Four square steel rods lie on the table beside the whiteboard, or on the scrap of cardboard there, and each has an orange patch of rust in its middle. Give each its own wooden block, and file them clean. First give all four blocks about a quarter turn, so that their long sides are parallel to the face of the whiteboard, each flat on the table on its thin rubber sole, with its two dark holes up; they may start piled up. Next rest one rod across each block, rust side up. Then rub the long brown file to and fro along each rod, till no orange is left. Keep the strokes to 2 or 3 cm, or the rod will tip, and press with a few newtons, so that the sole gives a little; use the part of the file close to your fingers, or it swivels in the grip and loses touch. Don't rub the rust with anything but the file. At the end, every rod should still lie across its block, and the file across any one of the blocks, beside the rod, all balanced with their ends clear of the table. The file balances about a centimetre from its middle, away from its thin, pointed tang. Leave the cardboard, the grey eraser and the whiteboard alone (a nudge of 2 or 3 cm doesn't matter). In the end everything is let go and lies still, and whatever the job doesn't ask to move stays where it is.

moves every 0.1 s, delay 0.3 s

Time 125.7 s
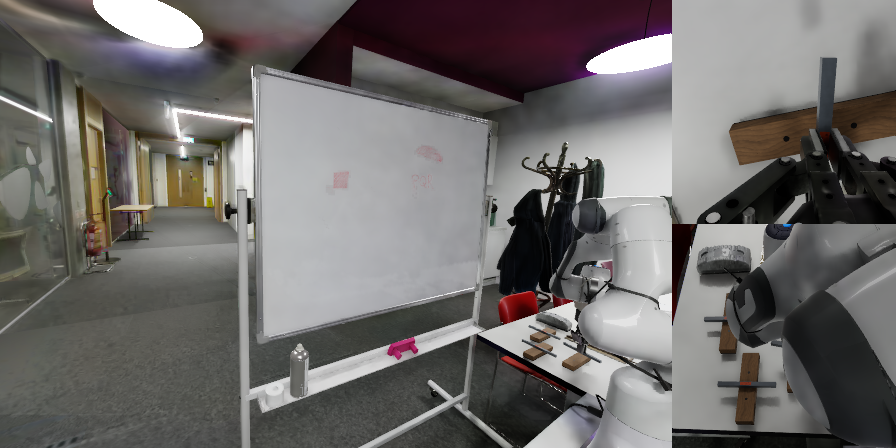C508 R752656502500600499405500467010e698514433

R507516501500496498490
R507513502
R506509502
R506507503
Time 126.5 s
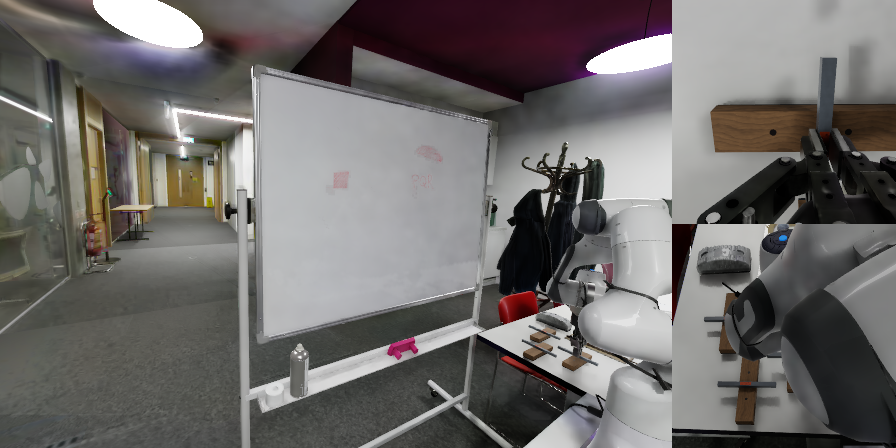C508 R749660503501600500412501453010e699515435

R504503504
R502501504
R501500503
hold
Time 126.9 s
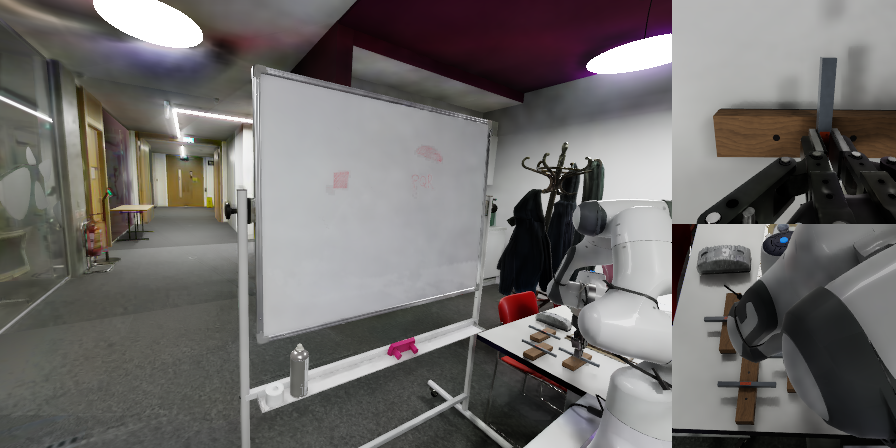C508 R750661502502600500412501452010e700516435

hold
hold
hold
hold
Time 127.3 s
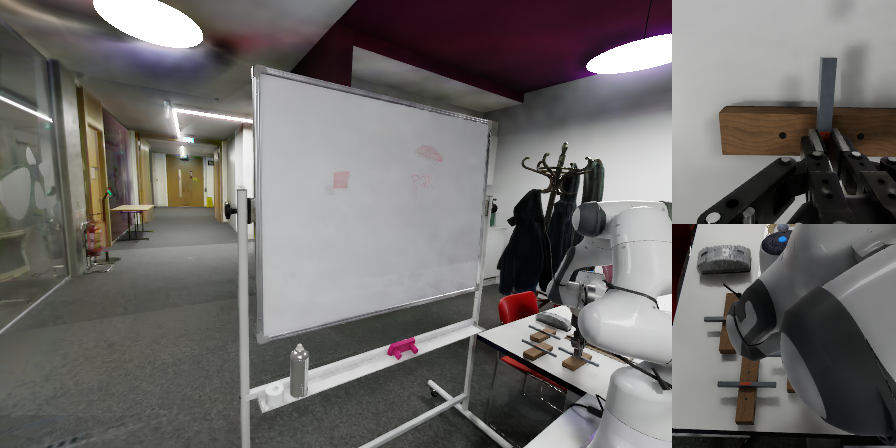C508 R751661504502600500412502452010e700516436

hold
hold
hold
hold
hold
